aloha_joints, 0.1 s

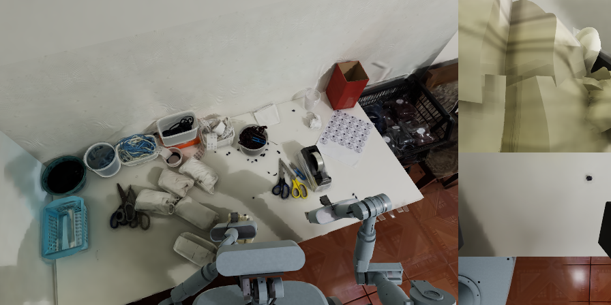R joints 151 -79 -91 -123 21 136 0, 384 -299 148, 30 8 -95, 24 -97 0, 88. L joints -119 -109 160 -113 28 109 -56, 382 7 85, 43 -17 -89, -3 -98 18, 72. Camera 61 53 1254, 48 -2 -88, -8 -100 -2
[-2.085, -1.900, 2.787, -1.978, 0.481, 1.909, -0.977, 0.82, 2.628, -1.387, -1.582, -2.151, 0.374, 2.371, 0.006, 1.00]

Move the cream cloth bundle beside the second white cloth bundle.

[-2.104, -1.861, 2.757, -1.923, 0.462, 1.817, -0.994, 0.36, 2.627, -1.392, -1.586, -2.154, 0.371, 2.370, 0.011, 1.00]
